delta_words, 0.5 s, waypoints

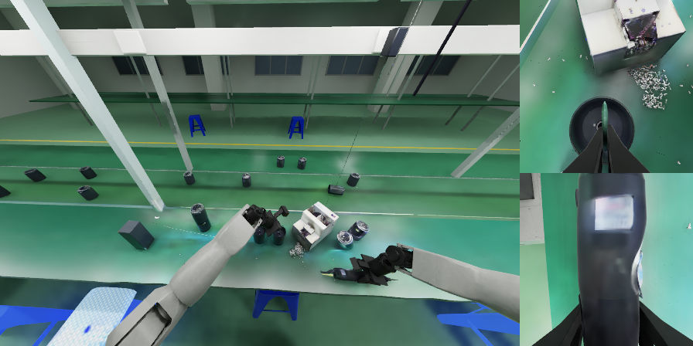R 432 756 226, -36 93 1, 7 2 100, 41. L 93 657 400, 59 78 19, 33 -1 -95, 4. Base. Camera 789, 0 62 79, 100 0 0

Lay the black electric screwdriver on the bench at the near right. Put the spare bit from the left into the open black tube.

R right 5 up 5 away 6 tipaway 1 ccw 1 tipright 1 close 21 L left 2 away 2 tipleft 1 close 4 B500500500
